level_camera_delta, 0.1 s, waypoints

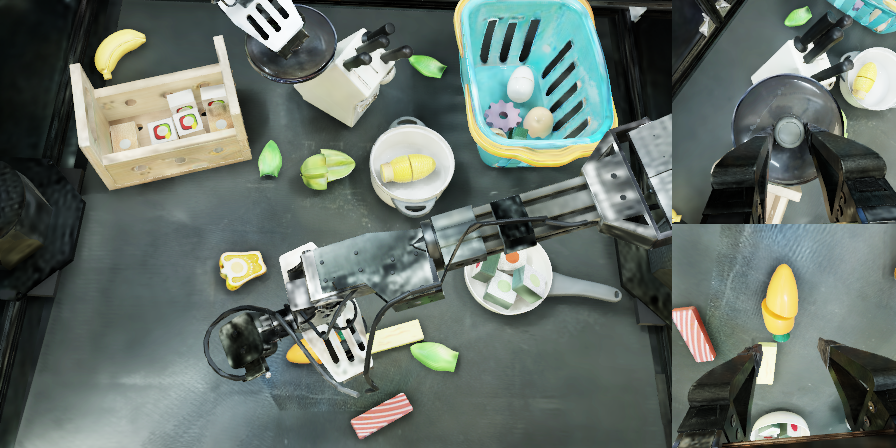R 8 760 170, 3 100 2, -42 0 91, 51. L -49 625 502, 40 87 29, 60 -1 -80, 27. Camera 826, 1 93 37, 100 -2 0

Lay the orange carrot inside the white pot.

R496496492499498501501 L500500500500501501473
